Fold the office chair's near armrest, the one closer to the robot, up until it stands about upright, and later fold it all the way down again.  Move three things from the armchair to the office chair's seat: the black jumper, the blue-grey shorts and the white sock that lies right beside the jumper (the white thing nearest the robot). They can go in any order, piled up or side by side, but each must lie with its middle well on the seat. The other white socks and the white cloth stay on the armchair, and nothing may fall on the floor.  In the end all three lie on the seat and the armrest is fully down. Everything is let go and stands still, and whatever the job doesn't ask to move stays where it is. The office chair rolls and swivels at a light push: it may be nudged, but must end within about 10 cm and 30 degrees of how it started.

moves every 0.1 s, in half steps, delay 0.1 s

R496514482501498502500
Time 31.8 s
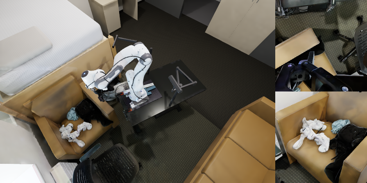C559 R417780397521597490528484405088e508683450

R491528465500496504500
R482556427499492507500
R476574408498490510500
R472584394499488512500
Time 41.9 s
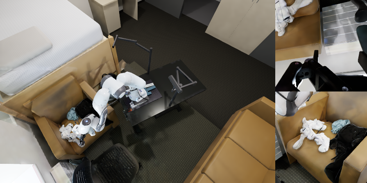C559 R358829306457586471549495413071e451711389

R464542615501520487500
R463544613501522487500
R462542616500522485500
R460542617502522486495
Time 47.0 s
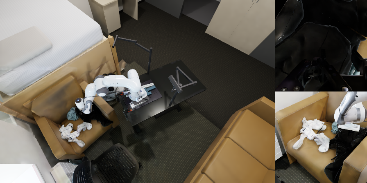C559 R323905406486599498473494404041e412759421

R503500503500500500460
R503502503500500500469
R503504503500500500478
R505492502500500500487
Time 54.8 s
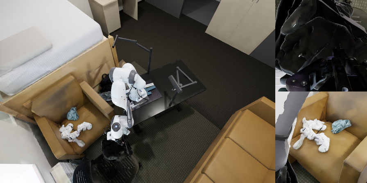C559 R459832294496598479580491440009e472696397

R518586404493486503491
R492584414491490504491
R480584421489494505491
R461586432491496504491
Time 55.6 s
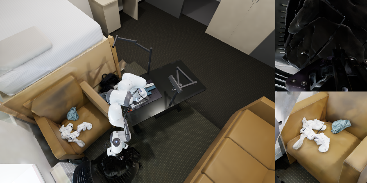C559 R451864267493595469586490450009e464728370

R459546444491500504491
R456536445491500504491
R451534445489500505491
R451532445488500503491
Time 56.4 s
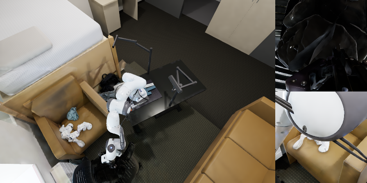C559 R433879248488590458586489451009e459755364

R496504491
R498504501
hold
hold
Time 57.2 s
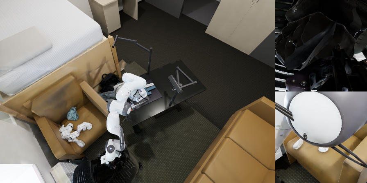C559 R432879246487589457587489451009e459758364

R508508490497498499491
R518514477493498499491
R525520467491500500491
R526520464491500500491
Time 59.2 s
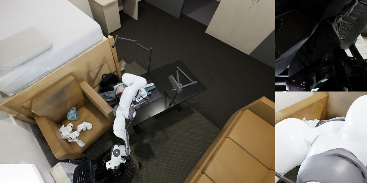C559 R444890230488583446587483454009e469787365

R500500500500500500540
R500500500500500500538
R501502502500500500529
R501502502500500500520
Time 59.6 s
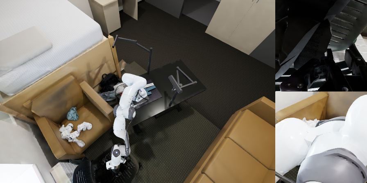C559 R444889230488583446587483454037e469787365

R500500500500500500512
hold
hold
hold
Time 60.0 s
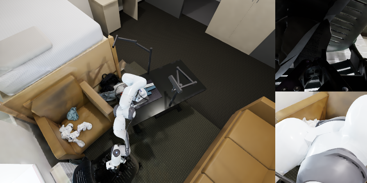C559 R444889230488583446587483454049e469785364

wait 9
R502478510
R504456518
R504418538
R504440533
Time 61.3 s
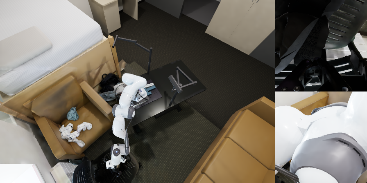C559 R444883231488583445587483455049e468775363

R508428542
R493424562499502498500
R477400594502504499500
R448434618510510498500
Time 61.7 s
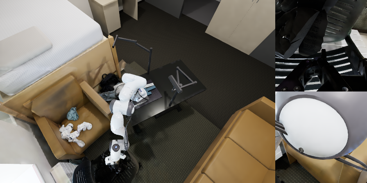C559 R443867241488583446587482454049e466751363

R438478620511516495500
R429510615509516496500
R426508614507514497500
R426504614510514498500
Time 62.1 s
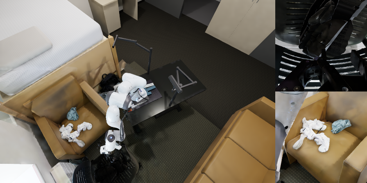C559 R429862265484587454581484443049e461731370

R426502612512514497500
R426504612509514496496
R426506614509514496500
R426506614509514496495
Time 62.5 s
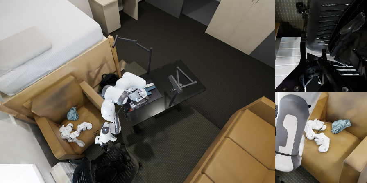C559 R413863289482591463574488434046e454723378

R429506611509514496500
R427506610509514496500
R425506611510514498500
R427506610512514497500
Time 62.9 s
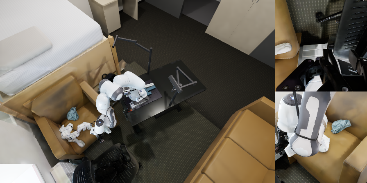C559 R396865313480594472566491425043e445719387

R428506609511514495500
R426512608509514496500
R421520606509514496500
R420540595508512499500
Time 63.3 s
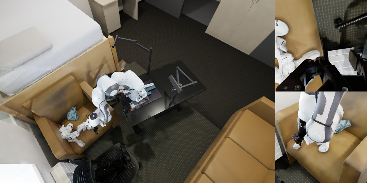C559 R380867337480596482557496418043e437718397

R415552584506512499500
R413572574503510501500
R414580567499508503500
R418584552497508503500
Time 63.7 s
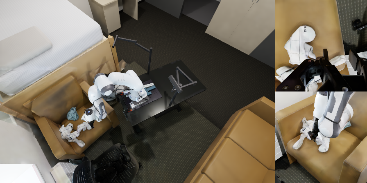C559 R363878355479597487549499413043e427727403

R422586546498508505500
R434572534500506504500
R444560527499506503500
R463538519
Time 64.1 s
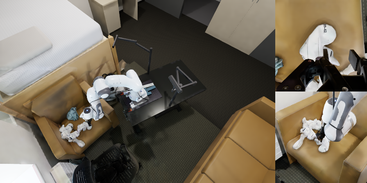C559 R347896366476596488544500410043e418745408

R472528515
R487512506
R497504497
R501500497
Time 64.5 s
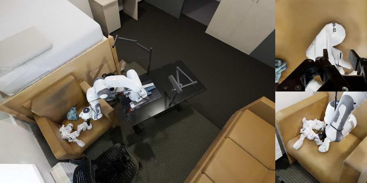C559 R344900368476596488544499410043e416750410

hold
hold
hold
R501520502501498502500
R501540502502496504500
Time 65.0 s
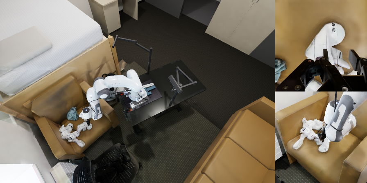C559 R344900368476596488544500410043e416753409

R501568502501494506495
R498580501501492506495
R496574502501492506495
R494560501501492506500
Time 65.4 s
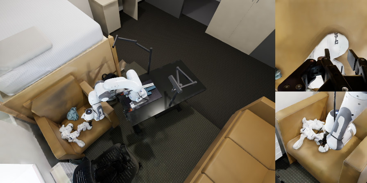C559 R345913369474596488548502412038e416762408

R495540498500494504500
R495530498
R492522497
R492520497
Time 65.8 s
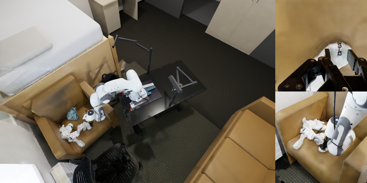C559 R344922369472595487551503414037e417773408

R493520494
R491520495
R491520495
R492522497
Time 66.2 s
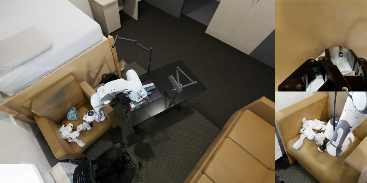C559 R343925368472595487551503414037e417777408

R497514497
R499506498
R499500498500500500464
R499500498500500500464
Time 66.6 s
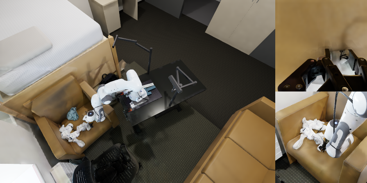C559 R343928368472595487551503414034e417780409

R500500500500500500467
R500500500500500500471
R500500500500500500471
R500500500500500500471
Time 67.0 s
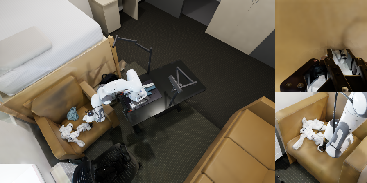C559 R343928368472595487551503414029e417780409

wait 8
R500498504497514497490
R500496509493528494490
R502494514490540493490
R501492517490548492490
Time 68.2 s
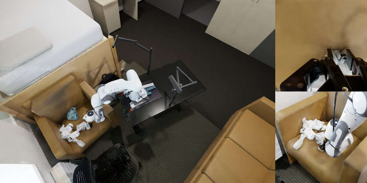C559 R342927369472595487538498407029e417779409

R499492518488548492490
R497490517488548492490
R483494512490540493490
R471494504493530494490
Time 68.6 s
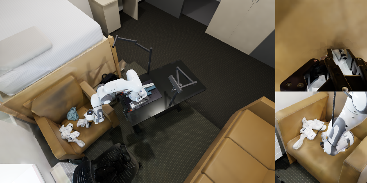C559 R341926373474596488500488401029e417778409

R447498493497520497490
R432502489497512499490
R433504487498510501490
R440500490497510499490
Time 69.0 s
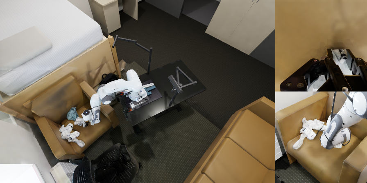C559 R331925372474596489489486402029e418782410

R447496495496512500490
R449492499496514500490
R464496512495520498490
R478500519495524498490
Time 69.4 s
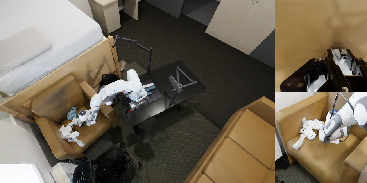C559 R320924371473596489477482404029e420790412

R487502525497524497490
R492502530497526497490
R499504527497526497490
R503504527496524495490
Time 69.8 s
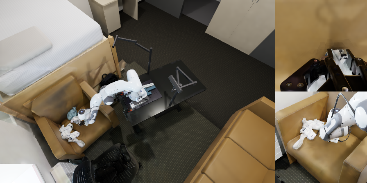C559 R319924375474596490461480410028e420791413

R512506527496524495490
R514506527497524497490
R521506523497522499490
R526506519496522500490
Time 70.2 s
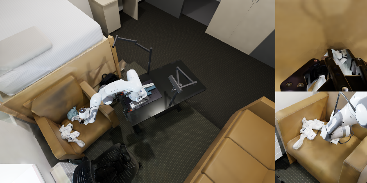C559 R322926380474596491444478420028e419788413

R531502519495522498490
R538502522496520495490
R500500500500500500490
R500500500500500500490
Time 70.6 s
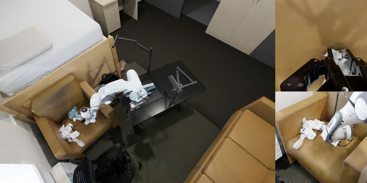C559 R325926382474596491437476426028e418785412

R489500496
R502502504
hold
hold
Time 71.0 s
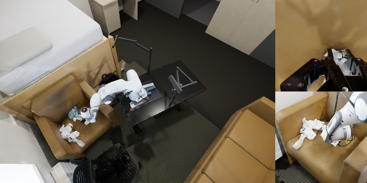C559 R325926382474596491436476427028e418784411

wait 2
R518496496502498499490
R534494489502494499490
R549490482501492497490
R548488480501492497490
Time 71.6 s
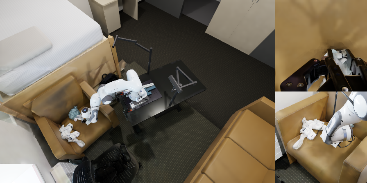C559 R331925380475596491438477425028e417780410

R547486483501492497490
R548486480502492499490
R543488483502494499490
R534490487502494499490
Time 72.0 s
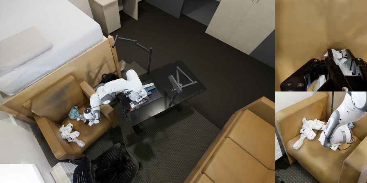C559 R339923377478597490442479421028e417774407

R513492494
R501496497
hold
hold
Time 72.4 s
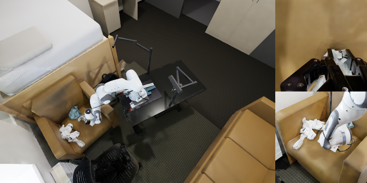C559 R343922376478597491443480420028e417771405

hold
hold
hold
hold
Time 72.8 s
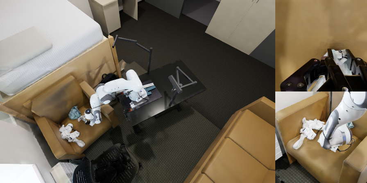C559 R342922376478597491443480420028e417771406

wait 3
R487500495501496502490
R475500487500492504490
R462500484501488506490
R462502484501488506490
R459502488501490506490
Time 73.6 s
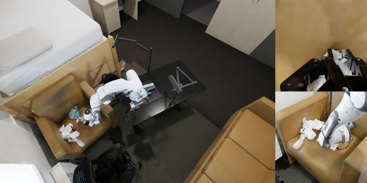C559 R337922373475596489449478417028e418774406

R462502493502490505490
R463502501503492503490
R466502507
R467502510500496500490
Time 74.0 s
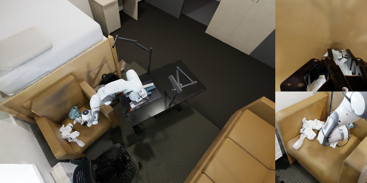C559 R329922372473596489455478413028e418780407

R468504512503496501490
R473504512
R475502509503496501490
R482502513
